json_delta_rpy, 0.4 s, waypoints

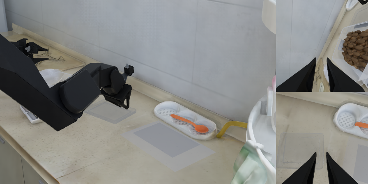R 581 -47 54, 50 14 -86, 26 -97 -1, 27. L 418 212 208, 98 2 -21, -19 -38 -91, 29. Camera -137 -1043 621, 57 72 -39, 79 -62 0

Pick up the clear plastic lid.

{"right": {"position": {"x": 6.2, "y": -3.3, "z": -23.5}, "rotation": {"roll": -1.1, "pitch": 1.1, "yaw": -1.0}, "grip": 0.28}, "left": {"position": {"x": 0.2, "y": 0.0, "z": 0.0}, "grip": 0.30}}
